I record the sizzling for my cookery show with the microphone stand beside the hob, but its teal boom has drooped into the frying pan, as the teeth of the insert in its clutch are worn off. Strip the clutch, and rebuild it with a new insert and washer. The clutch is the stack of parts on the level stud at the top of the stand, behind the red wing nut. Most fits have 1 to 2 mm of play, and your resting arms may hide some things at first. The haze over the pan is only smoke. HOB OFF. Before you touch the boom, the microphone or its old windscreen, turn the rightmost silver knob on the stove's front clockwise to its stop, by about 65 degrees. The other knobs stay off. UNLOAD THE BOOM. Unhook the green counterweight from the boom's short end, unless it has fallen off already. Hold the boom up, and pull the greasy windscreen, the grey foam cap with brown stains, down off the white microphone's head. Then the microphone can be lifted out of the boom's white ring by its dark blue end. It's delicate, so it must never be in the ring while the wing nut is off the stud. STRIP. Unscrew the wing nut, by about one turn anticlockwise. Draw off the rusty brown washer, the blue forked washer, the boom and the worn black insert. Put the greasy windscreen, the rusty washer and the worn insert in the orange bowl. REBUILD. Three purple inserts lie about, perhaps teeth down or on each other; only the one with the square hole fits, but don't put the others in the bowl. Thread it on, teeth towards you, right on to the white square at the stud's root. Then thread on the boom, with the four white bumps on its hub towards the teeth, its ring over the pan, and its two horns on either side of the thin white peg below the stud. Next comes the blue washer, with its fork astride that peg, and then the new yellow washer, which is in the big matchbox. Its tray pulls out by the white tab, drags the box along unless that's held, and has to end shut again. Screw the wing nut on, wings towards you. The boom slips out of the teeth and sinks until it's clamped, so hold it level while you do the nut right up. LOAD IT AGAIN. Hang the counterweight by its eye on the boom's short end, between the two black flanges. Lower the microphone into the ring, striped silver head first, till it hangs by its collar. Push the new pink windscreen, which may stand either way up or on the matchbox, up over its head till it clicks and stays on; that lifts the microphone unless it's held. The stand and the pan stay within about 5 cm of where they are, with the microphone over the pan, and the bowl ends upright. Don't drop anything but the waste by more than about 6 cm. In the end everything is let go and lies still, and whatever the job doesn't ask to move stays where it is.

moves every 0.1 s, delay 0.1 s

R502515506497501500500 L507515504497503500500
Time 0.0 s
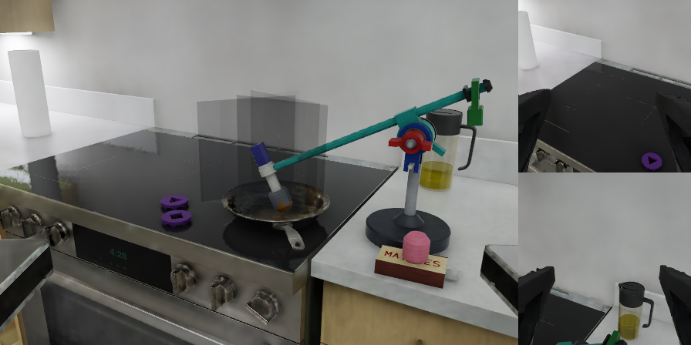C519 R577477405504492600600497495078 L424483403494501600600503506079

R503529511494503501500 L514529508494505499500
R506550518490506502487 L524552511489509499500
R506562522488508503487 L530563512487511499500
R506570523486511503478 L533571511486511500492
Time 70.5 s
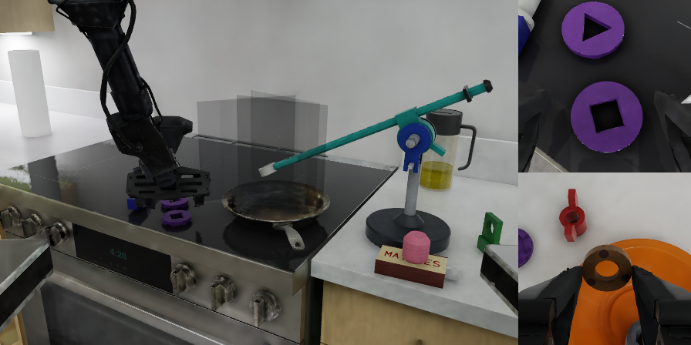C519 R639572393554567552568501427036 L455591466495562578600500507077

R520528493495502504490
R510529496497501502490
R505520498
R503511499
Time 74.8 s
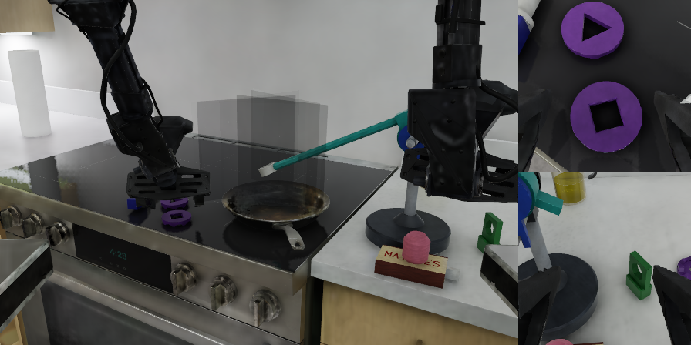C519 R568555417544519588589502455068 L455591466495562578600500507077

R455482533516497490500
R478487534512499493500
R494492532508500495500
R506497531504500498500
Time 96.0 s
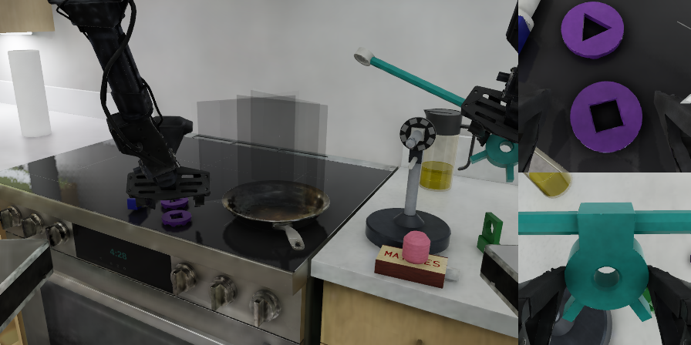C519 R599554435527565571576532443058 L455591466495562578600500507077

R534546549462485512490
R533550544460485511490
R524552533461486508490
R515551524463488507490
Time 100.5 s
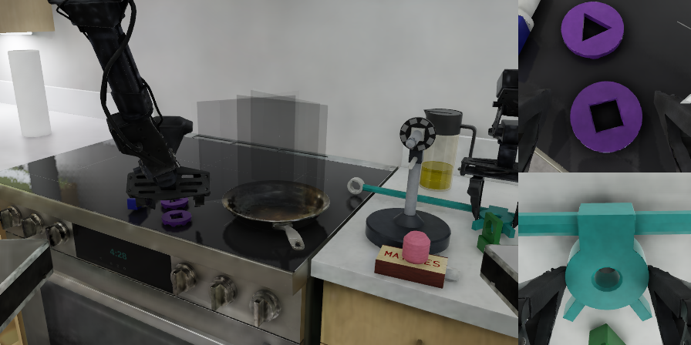C519 R609595454500600500587500450063 L455591466495562578600500507077

R499506497499500501515
R500504497
R500503497
R500502498
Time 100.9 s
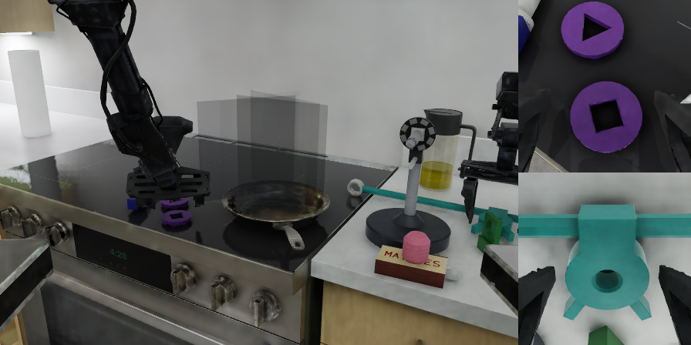C519 R609596453500600500587500450077 L455591466495562578600500507077

R500502498
R501501498
hold
R500487499
R500475500
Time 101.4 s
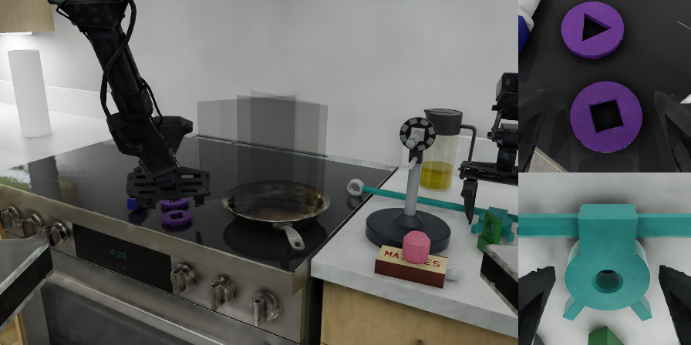C519 R609597453499600499587500450077 L455591466495562578600500507077

R494453498510500499500
R491434500520500498500
R484423496530500496500
R478423488534500496500
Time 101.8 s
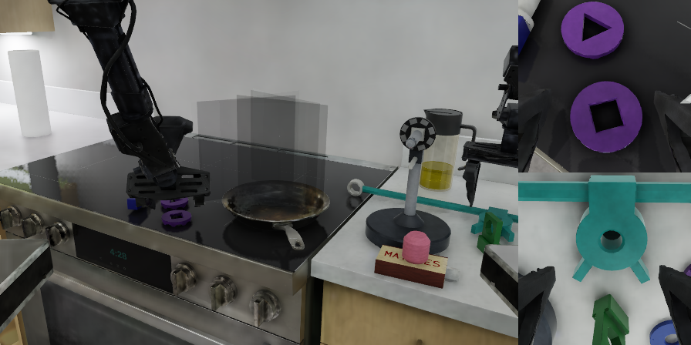C519 R606580450500599516587508451077 L455591466495562578600500507077

R472425482536502495500
R467428480536503494500
R460434478535503490500 L501503498
R456438476535504488500 L503507494
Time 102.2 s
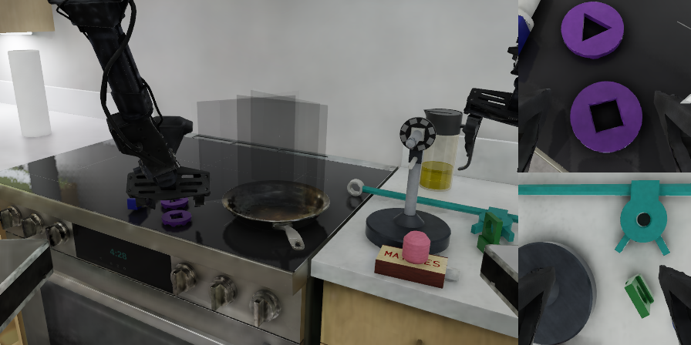C519 R596555444508582556587522456077 L455591466495562578600500507077

R447450474534505484500 L502511494
R441461473533506481500 L503514495
R437484474529507479500 L502514495
R458496482519505485500 L503508498
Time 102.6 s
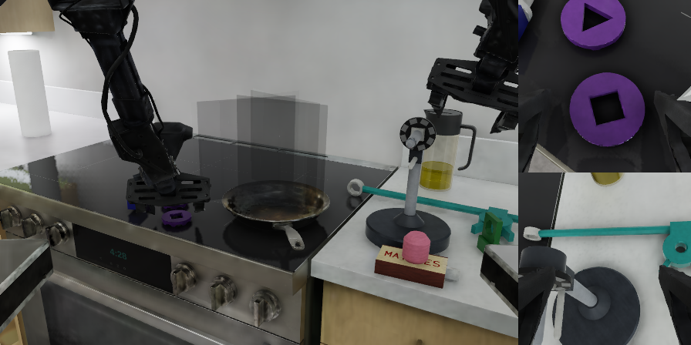C519 R575539436525549584589522460077 L455595464494563578600500507077

R457509482517505483500 L503505500
R464520481519507479500 L503505501
R455526478522504473500 L503506501
R469525485519503475500 L503503501
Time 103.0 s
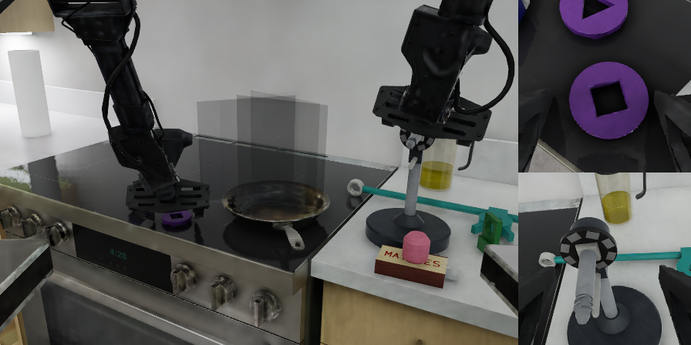C519 R561544430539520590591511459077 L454597464494563578600501507077

R487523492515503478500 L503502501
R503515506509503487500 L503501500
R511508517504501494500 L503500501
R516505525 L503501500
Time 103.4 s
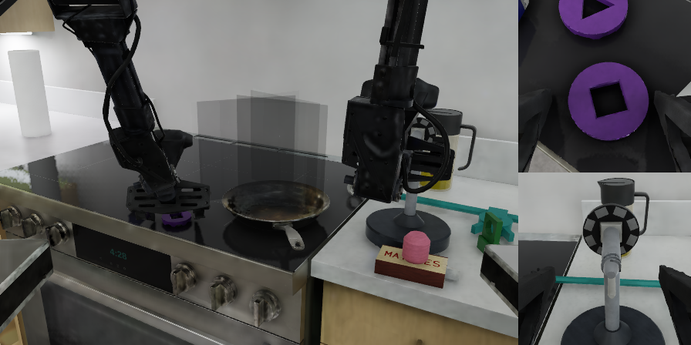C519 R557549432542500591591501458077 L455597464494563578600500507077

R520504529 L503501500
R518505528 L502501500
R515504526 L502500500
R512505519
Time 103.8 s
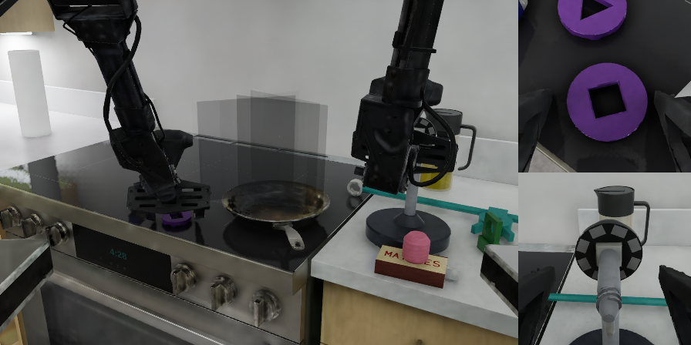C519 R563548442543499590590501457077 L455597465494562578600500507077

R508504514 L502501499
R507505511
R506506510
R505505506
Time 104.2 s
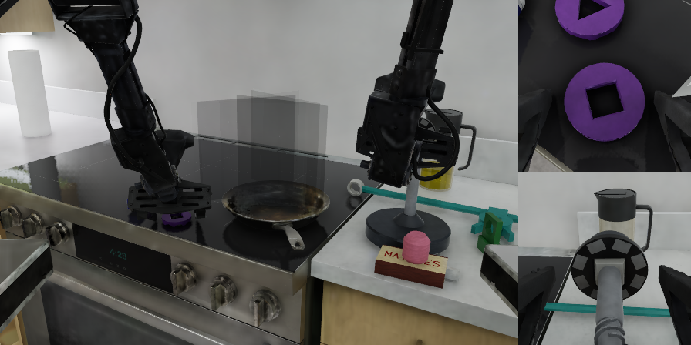C519 R565549447542499591591501458077 L455597465495562578600500507077

R503505502
R501504499
R501504498
R501504499
R501504499
R501504498
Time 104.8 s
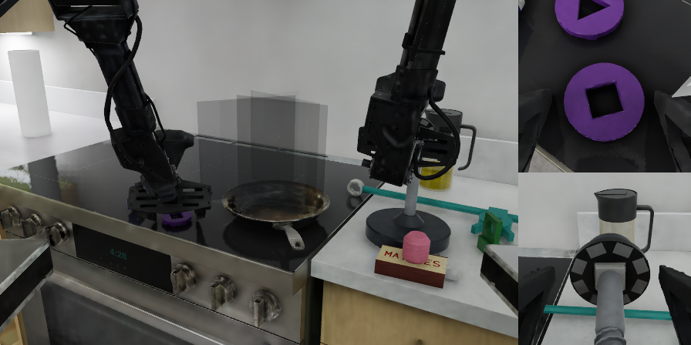C519 R565549448542499591591500458077 L455597465495562578600500507077

R501502499
R501502499
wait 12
R501500499
R502500498
hold
hold
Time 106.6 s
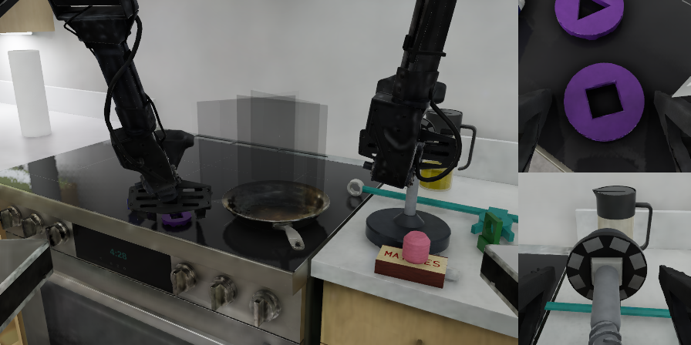C519 R566550447542500591591499458077 L455597465495562578600500507077

hold
hold
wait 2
R499500500500500501468 L499500500501499500468
R500500501500500501468 L500501500501499500468
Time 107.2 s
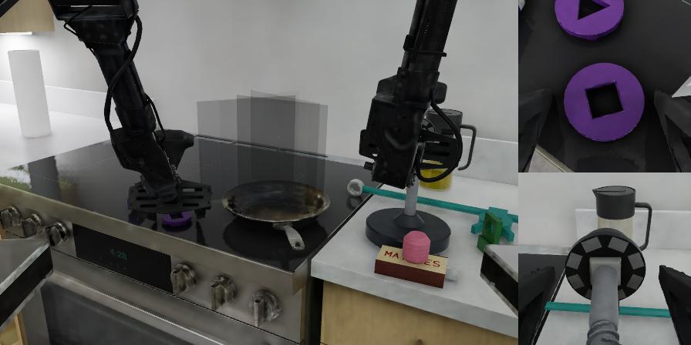C519 R566550447542500591591500458066 L455597465494562578600500507066

R500499501500500500481 L500500501501500500479
R500499501500500500488 L499501500500500500487
R500499500500501500488 L498501500500500500487
R501500500500501500488 L498501499500499500487
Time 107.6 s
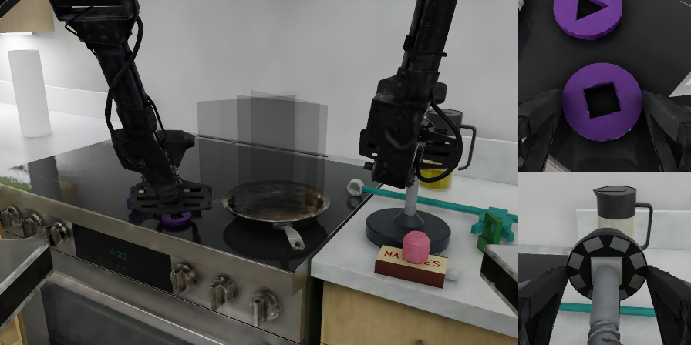C519 R566550447542500591591500458058 L456597465495562578600500507058

L498501499
hold
R499499498 L499488500
R497499496 L499475500
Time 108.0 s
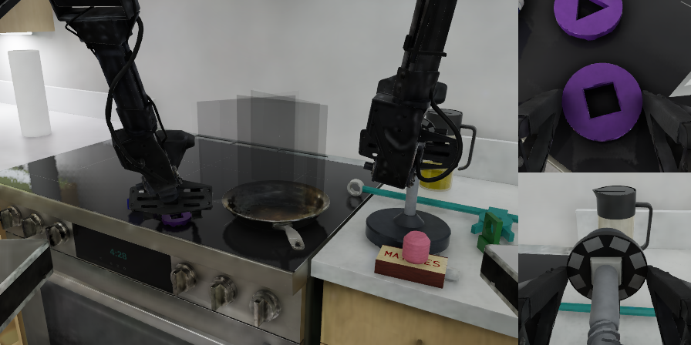C519 R566550447542500591591500458058 L456597464494562578600500507058

R494499491 L509462497501503495490
R493498487 L519453496504506490490
R491498484 L531453490504510484490
R491498484 L538456484503512481490
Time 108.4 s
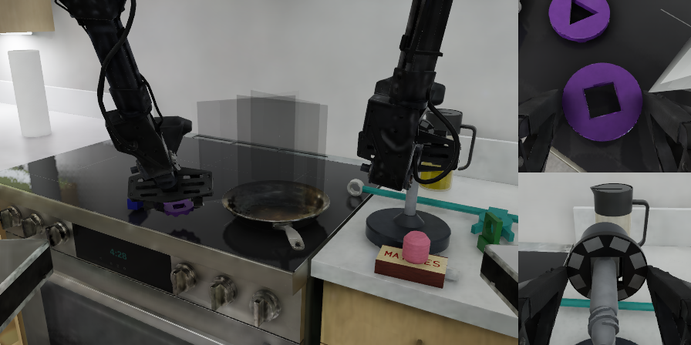C519 R565550444544500590590499456058 L461587461505562578599488503058

R489496485 L543460479501514480490
R489496485 L546461478500515481490
R489496485 L548462478500516482490
R489495485 L548463478500516483490
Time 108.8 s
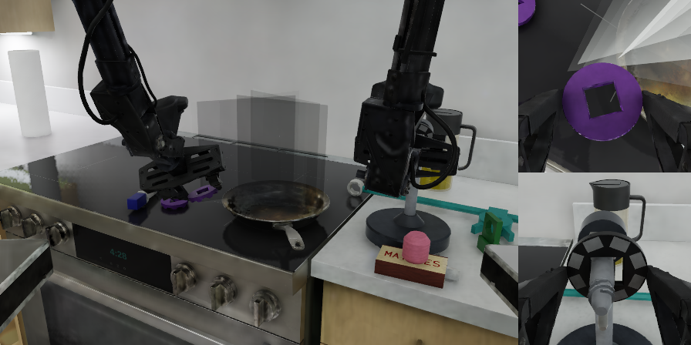C519 R562550438544500590590499456058 L475577453531559574592462491058

R489496484 L549462479500516482490
R489496484 L549462478500516482490
R489497484 L549463478499516482490
R489496484 L548462477498516481490
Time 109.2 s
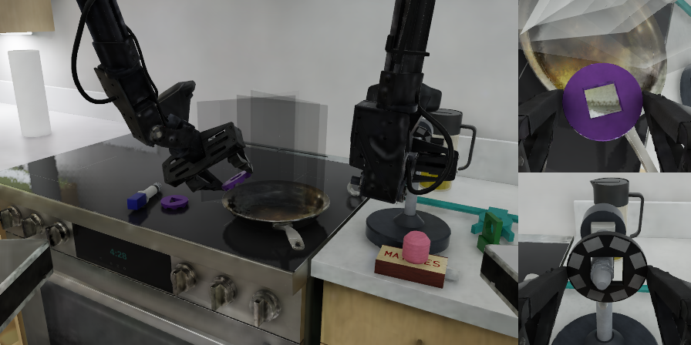C519 R560550433544500590590499456058 L492568445556551565578441480058

R490498478499498501490 L547462477498517480490
R493498474498498502490 L547461477498517480490
R508502462493499506490 L546460478497518480490
R523506452489501509490 L548456479497518479490
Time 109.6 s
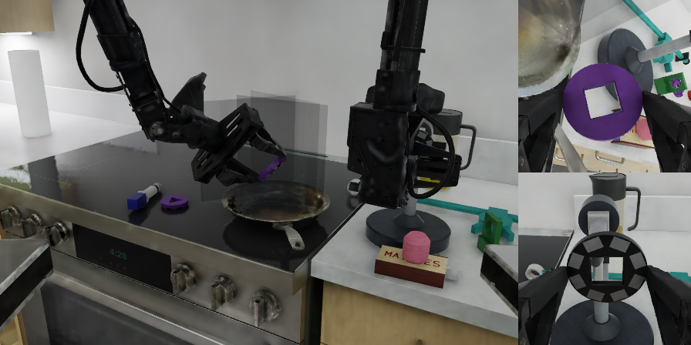C519 R559550424543505590590500457058 L508559435578539549556422473058

R546510456485503510490 L546455480497519478490
R562512464483505510490 L546456480496519478490
R575515472483509510490 L544459480495519479490
R578517475484510509490 L544461479495520479490
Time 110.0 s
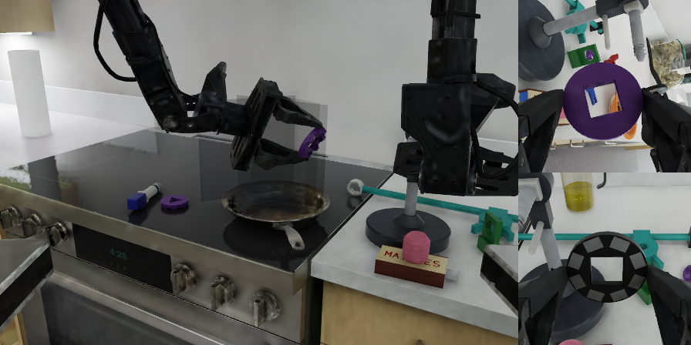C519 R579554412547527584587503450058 L523545428594519527527408472058

R575518476485509509490 L545462478495520479490
R574518476486509509490 L544461479494519479490
R574519475486510509490 L541461479494518480490
R572519475487509510490 L540462479494518481490
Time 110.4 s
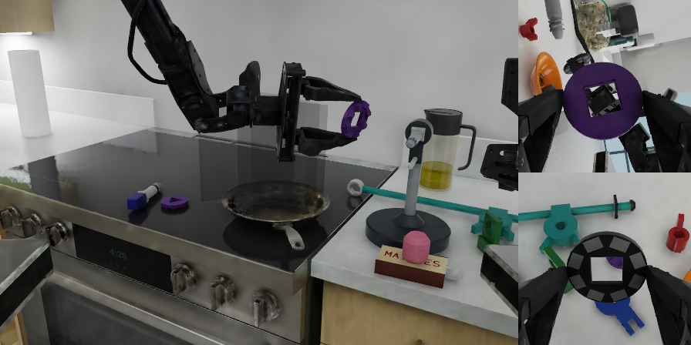C519 R607560404554546570578502438058 L538534420600497504498402479058

R570520475488508510490 L532466482496515484490
R570519477489507510490 L525470485497512486490
R563519480490506509490 L514479493499506491490
R557521481489505509490 L507486500501502495490
